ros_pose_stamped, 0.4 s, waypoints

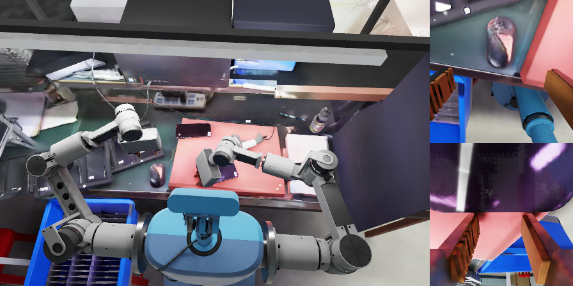R 305 70 73, -17 43 -89, -93 -35 1, 30. L 349 269 214, 1 0 -100, 20 -98 0, 64. Camera -95 -32 1151, 48 3 -88, 6 -100 0
right_pose: {position: {x: 0.3054, y: 0.0695, z: 0.0729}, orientation: {x: -0.799, y: 0.553, z: 0.195, w: 0.131}}
right_gripper: {position: 0.0300}
left_pose: {position: {x: 0.3488, y: 0.2688, z: 0.2144}, orientation: {x: 0.995, y: 0.101, z: 0.004, w: 0.002}}
left_gripper: {position: 0.0641}

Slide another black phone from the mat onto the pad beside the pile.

right_pose: {position: {x: 0.3135, y: 0.0439, z: 0.0725}, orientation: {x: -0.812, y: 0.543, z: 0.180, w: 0.116}}
right_gripper: {position: 0.0289}
left_pose: {position: {x: 0.3486, y: 0.2660, z: 0.2137}, orientation: {x: 0.995, y: 0.098, z: 0.004, w: 0.005}}
left_gripper: {position: 0.0628}
